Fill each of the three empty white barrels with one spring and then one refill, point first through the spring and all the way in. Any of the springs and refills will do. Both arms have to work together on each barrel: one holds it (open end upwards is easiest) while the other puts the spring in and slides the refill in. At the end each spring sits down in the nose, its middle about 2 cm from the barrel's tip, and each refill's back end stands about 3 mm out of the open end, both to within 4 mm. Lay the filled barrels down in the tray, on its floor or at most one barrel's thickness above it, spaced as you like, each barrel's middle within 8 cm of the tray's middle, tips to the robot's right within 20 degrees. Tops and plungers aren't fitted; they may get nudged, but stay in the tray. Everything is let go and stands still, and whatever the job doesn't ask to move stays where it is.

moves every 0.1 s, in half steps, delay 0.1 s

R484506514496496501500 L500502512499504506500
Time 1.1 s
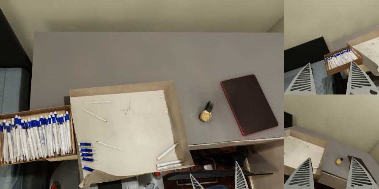C567 R578667262490538592591466524119e593631100 L438669242486540591596529503118e448625080

R468512526494492501500 L499506524496510512500
R452512541493490503500 L499510546495514518500
R440514548493488507500 L501510563495514520500
R440512552493488507500 L505508574497514520500
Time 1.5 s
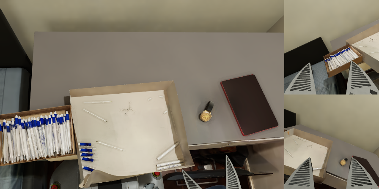C567 R571671268484544588590470531119e595641109 L438671249488542590592538494118e441631087

R460508537495494503500 L502502553498510514500
R458506536495494503500 L504502553498512514500
R451514543493492505500 L507508564497512518500
R442514550493490507500 L507508574499514520500
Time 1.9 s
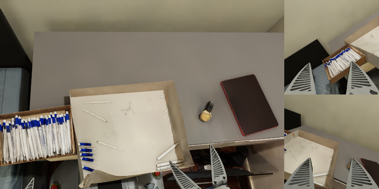C567 R561675275478548585589475537119e596653124 L440674260491543590587547486118e430639101

R460506537497494504500 L502500553500510514500
R462506537495494503460 L503498549500508516460
R454514542493492505460 L508504558497510520460
R442512550493490505460 L506502570499512524460
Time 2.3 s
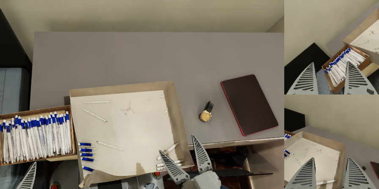C567 R552678282472550582588480543075e595661139 L442676271493544590580556479074e421643115

R461506535495494503460 L501496551502508516460
R462506537496494501460 L501494547502508516460
R450514541493490503472 L509500552499510520471
R442512548493490503488 L507498560499510524485
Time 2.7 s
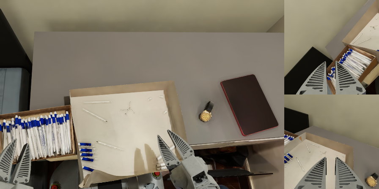C567 R543681290466553578586484548020e593665153 L444677280494544590571565473017e414643129

R463506535498494502500 L500494544500506516495
R461504535498494502500 L500490542502506516500
R448510541493490503500 L508498546499510520500
R440512548493490503500 L506494553501510524500
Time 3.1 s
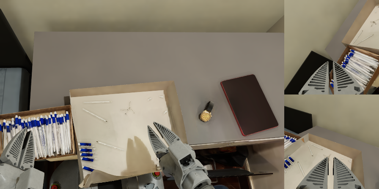C567 R534683297461556574583487554015e590667165 L446678289495544590561572468011e410641142

R462504537496494501500 L498488540501506518500
R461504535496492501500 L498488538502506516500
R450510541494490501500 L504494541499508520500
R442510548494490499500 L505492547501508524500
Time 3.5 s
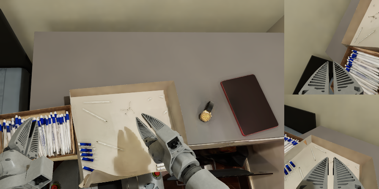C567 R525686304457558569580490559015e587666177 L449679296495545589549579464011e407639154

R461502535496494499500 L497484538502504516500
R461502535496492499500 L497484536502504516500
R448508539494488497500 L505492537501508520500
R440506550494488497500 L504488543501508522500e501488551
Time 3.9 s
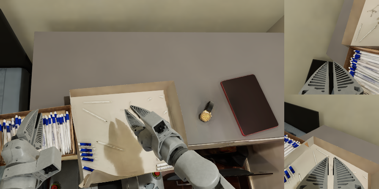C567 R516689311454562564576491564015e584664189 L450678303493544590537584461011e406636164

R462496539498492498500 L499484532502506516500e503494533
R460494539499490496500e495474564 L508488529500506514500
R448502541495486491500 L514496530499508520500
R449498557496488489500 L509486538501508522500
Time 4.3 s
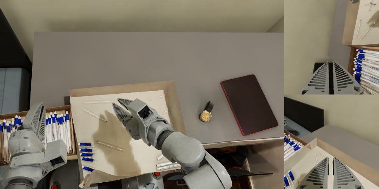C567 R506691318451566557571491570015e581659202 L453678308493544589524588458011e406634172

R465490543499492494500 L498482530502506514500
R460486541498486488500 L501482533501508520500
R448496541493480477500 L511492536498512530500
R469484544496486483500 L505482533499508522500e509492536
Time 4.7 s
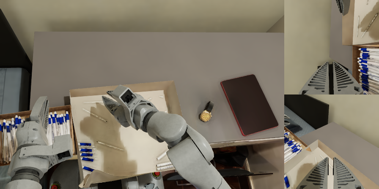C567 R497694324453574549561487578015e577650217 L455679313492545589507589456011e407631179

R484472538499488482500 L505476537501508522500e509492534
R484484524496482471500 L519492533498512528500
R497476522497482467500 L519486537497516534500
R509466520499484467500 L514476540499516534500
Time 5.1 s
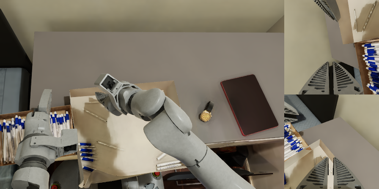C567 R494693327462583540548481585015e572635231 L457677319490545589486588454011e409628187

R521468507497484465500 L513478536497516536500
R526468500497484465500 L514480530497516534500
R535466493497484465500 L512478528497516534500
R542468486497484467500 L511482524497516534500
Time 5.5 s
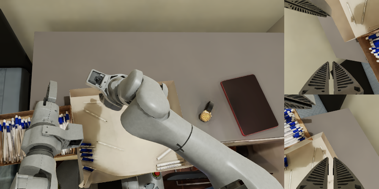C567 R499691324479592532531475592015e569620239 L459675324489545589460580454011e410622194

R549470481497484467500 L509480522495518534500
R554474476495484467500e504426525 L507482519495518536500
R557476470494484469500e511430522 L500480516495516534500
R555474472496482471500 L498484512495516532500
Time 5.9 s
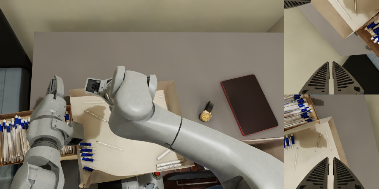C567 R510689317499597526513475596015e569608244 L461673327489547588438566458011e409617198

R535482479497486481500 L497486510499512522500
R538488477496488483500 L493490505497510520500
R552496465495486479500 L493490503497512524500
R547496468495486481500 L493488503497512522500
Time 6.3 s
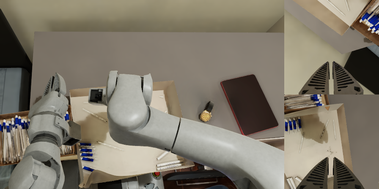C567 R520688310511597522500478597015e572600246 L461671328490547588425554462011e408612199

R549496471497486481500e521448507 L493490503497512520500
R556502466495482481500e525444506 L494490501497514522500
R553494471497482481500 L494488499497514524500
R553502469496482483500 L494488499497514522500
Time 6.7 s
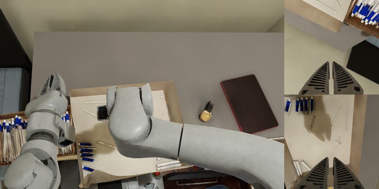C567 R531690303522595520486482597015e577593247 L460670328491548587415541468011e406607199

R554512461494480485500 L490490499495514520500
R558514462494480485500 L490490499495514520500
R540506475497488492500e518466499 L492492499498510514500
R536512477497486493500e520466499 L494494497498510514500
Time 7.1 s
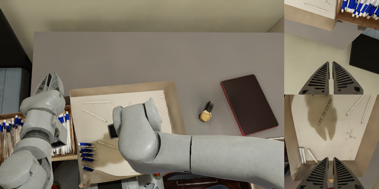C567 R541693294529594519474489596015e583588247 L459668328493550586408530475011e405603198

R544516478497480492500 L491494495497514518500
R554526463494478489500 L489490494497516520500
R535516479497486493500 L490492497498510514500
R531522482498484498500 L488492496498510514500
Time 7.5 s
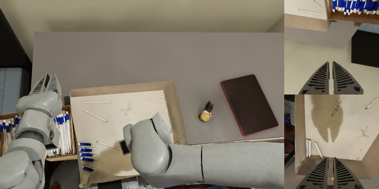C567 R550697288532593519462494592015e589584246 L457667327495551586403519482011e403599196

R539534479497478495500 L489494492496514516500
R542538472495478495500 L485494492496514516500
R527524484496484497500 L489494494498510512500e490492486
R520522489498488500500 L490496497499510510500
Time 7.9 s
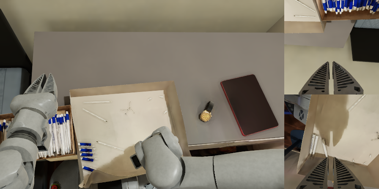C567 R557704284532592521450498586015e594584245 L456666326497552585401510491011e401596194

R515524494498488500500 L493502493497510510500
R515526492498488500500e513496496 L489498494499506510500
R511522494498490500500 L490494499501504508500
R507514493498492500500 L494498497499506506500
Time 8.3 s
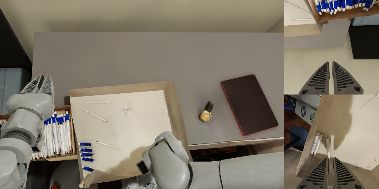C567 R560709282531593522443499582015e597584244 L455666325498553584400504495011e400594193

R505510497 L496500497499504504500
R504506501 L494498499
R504508503500498500500 L496500499500502502500
R502510500500496500500 L496500499499502504500
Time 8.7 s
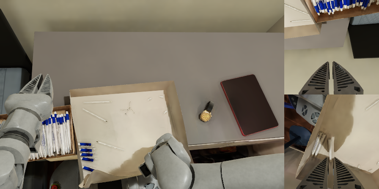C567 R561710282530593522442500581015e598584244 L454666325499554584400503497011e400594192

R502512498 L496500499
R502514498498496500500 L494500499499502504500
R504514499
R502508500
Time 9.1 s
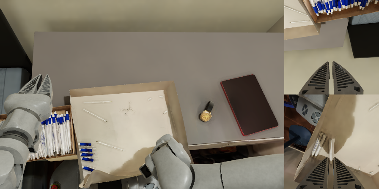C567 R561712282530593522440500580015e598585244 L454666325499554584400501498011e400593192

R502504500
hold
hold
hold
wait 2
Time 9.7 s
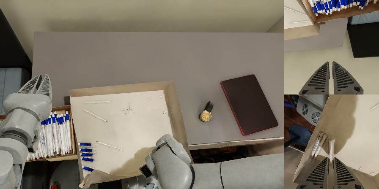C567 R561713282530593522440500580015e598585244 L454666325499554584400500499011e400593192

hold
hold
hold
hold
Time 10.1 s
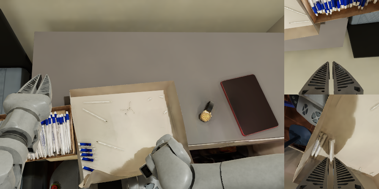C567 R561713282530593522440500580015e598585244 L454666325499554584400500499011e400593192

hold
R498506498500498500500
R497512495
R497516493
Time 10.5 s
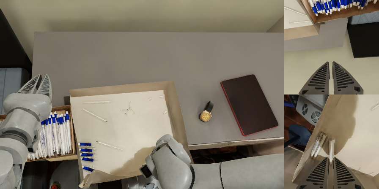C567 R561714282530593523439500579015e598586244 L454666325499554584400500499011e400593192

R498516498
R500514502
R502510502
R500508500
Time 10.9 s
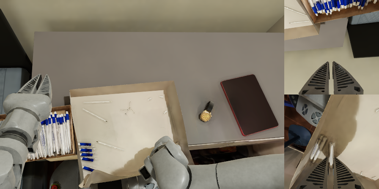C567 R561717281530593522439500579015e597588244 L454666325499554584400500499011e400593192

R500506500
hold
R502500502
R502500502
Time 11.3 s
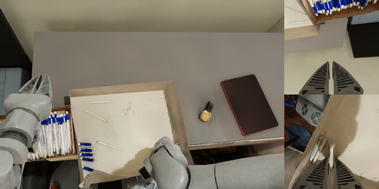C567 R561718281529593522439500579015e597589244 L454666325499554584400500499011e400593192

R502502502
R502502500502500500496
hold
R502502498
hold
R502502500500500500495
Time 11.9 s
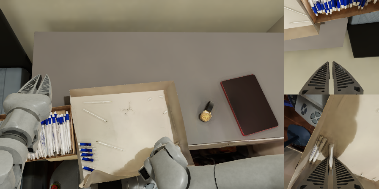C567 R561718281529593523439500579012e597589244 L454666325499554584400500499011e400593192

R500502500500500500495
R500502500500500500495
R500502500500500500495
R500496500500500500495
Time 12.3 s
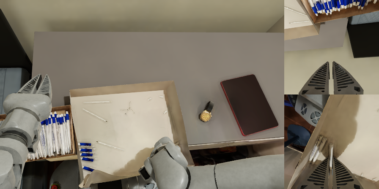C567 R561718281529593523439500579008e597589244 L454666325499554584400500499011e400593192

R500492500500500500507
R500482500
R500474500
R500482498
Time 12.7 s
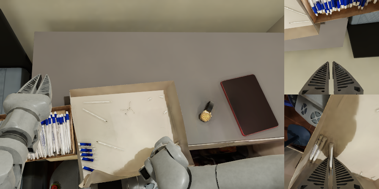C567 R561716282529593524438499579008e597588244 L454666325499554584400500499011e400593192

R500492498
R503498496
R503498496
R501498496
R501498496
hold
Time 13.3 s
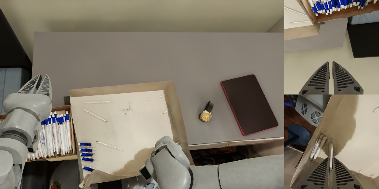C567 R561715281529593523439499579008e598586244 L454666325499554584400500499011e400593192

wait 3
R491476505495502503500
R485454508493506507500
R469440522488508514500
R462440525484510516500
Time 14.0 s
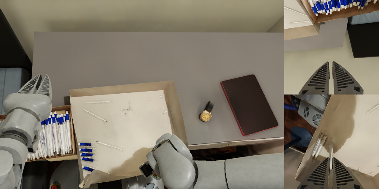C567 R558708281526595516441502581008e599583243 L454666325499554584400500499011e400593192

R457438530484512516500
R473462520490506511500
R474464523490508511500 L510506499498502502500
R465454521484512514500 L518510501
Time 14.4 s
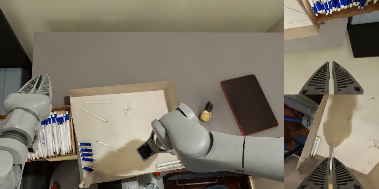C567 R552699285519598505447506584008e600579243 L454666325499554584400500499011e400593193

R457444530484512516500 L526512502496502499500
R462444527484514514500 L536518503494502499500
R462444525484516514500 L544524502494502499500
R462446525486516514500e466486509 L550526501494502499500
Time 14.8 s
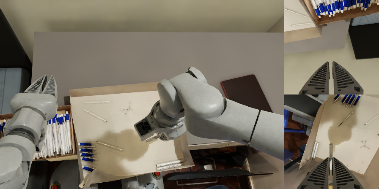C567 R544687290508599492456511589008e597578244 L459669326500557582400499500011e402594197

R464444525488518512500e465480507 L553530500494502499500
R467434532490518511500 L555534500494502499500
R468438528490518511500 L551534499494502499500
R468440526492520511500 L555538498494502499500
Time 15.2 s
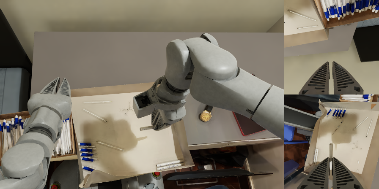C567 R538675295498598482467516593008e591575245 L467674326500559581400499501011e407597203

R471440522494522511500 L559542498492502499500
R480448525499516508500 L549532497494502497500
R480444525501518508500 L547532497494502497500e525528520
R478436523503524508500 L551540497494500499500e533532525
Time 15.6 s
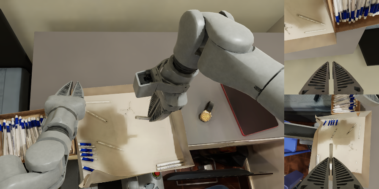C567 R533665297488597479480519596008e587569245 L476680326501562578400499502011e412601208

R485444522503522507500 L547534497
R485446522505526509500 L553534498494502499500
R478438523506534513500 L559540500492502499500
R478436523508536513500 L571546498490502499500
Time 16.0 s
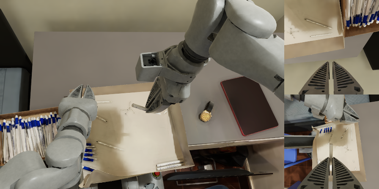C567 R529653301478596484498516599008e589563243 L484687327501565576400499502011e419605213

R481440521510536514500 L576548495488502500500
R479450519512536514500 L576546495488504500500
R479456517512536516500 L577542497488504500500
R478466515510536516500 L577536499488504498500
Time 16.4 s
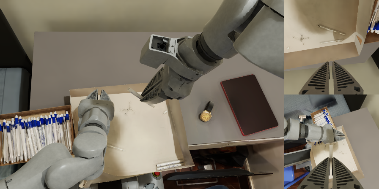C567 R523644304466594498522510597008e596557239 L497696327501571571400498504011e430608220

R475472517512536516500e543490480 L579534499488504498500
R471482516512534518500 L579536499486504498500
R467486515510532518500 L579534499486504500500
R484494510504520511500 L553518498492504499500
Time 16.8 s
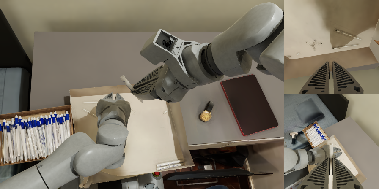C567 R516639307456588515544507589008e604557236 L510704328502577564400499505011e442608225

R483506508503518508500 L547518497494504499500
R470508512504520511500 L543524498492502499500
R470508510504518513500 L549524497492502499500
R480504509503512508500 L537514497494502499500
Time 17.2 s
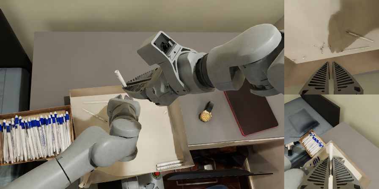C567 R511640308452585522555509583008e608559235 L517708328503579561400499507011e451608227

R483504508501510508500 L529514496
R478504509501510508500 L525516498496502499500
R480506509501508506500 L523516495
R485506508501506506500e503520505 L519512497
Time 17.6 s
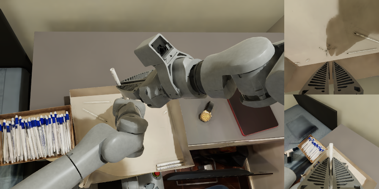C567 R508640309450583526559511580008e610562235 L520711328504581559400499507011e457608228

R487504506501506504500e506520503 L517510496496502497500
R491508505499506504500 L515510496
R491506505499506504500 L513510496
R491504507501506504500 L513510496
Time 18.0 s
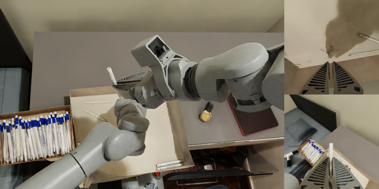C567 R506641310449581527562513577008e610564235 L522712328504581558400500508011e459608228

R491502505501504504500 L510512497
R495500505 L508508497
R497500506 L508504497
R497498506 L508502497
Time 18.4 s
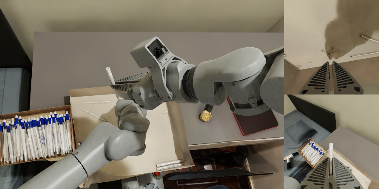C567 R505642310448581528563514577008e611565235 L522714328505582557400500508011e460608228

R497498506 L507502497
R497498506 L507502497
R499500504 L506502499
L504502499
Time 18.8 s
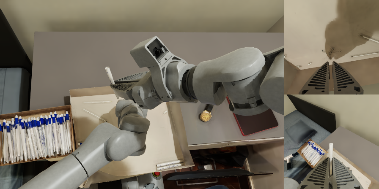C567 R505642310448580529563514576008e611565235 L523714328505582558400500508011e460608228

hold
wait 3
L502504500
L502508500
L500510502
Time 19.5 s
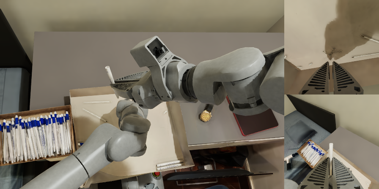C567 R505642311448580529563514576008e611565235 L523715328505582558400500508011e461609228

L500510502
L500510502
L500508500
L498506500
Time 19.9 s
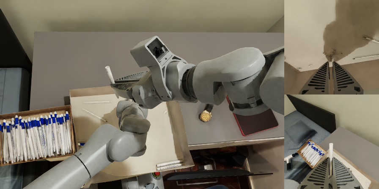C567 R505642311448580529563514576008e611565235 L523717328505582558400500508011e462609228

L498506500
L498504500
hold
L498502502
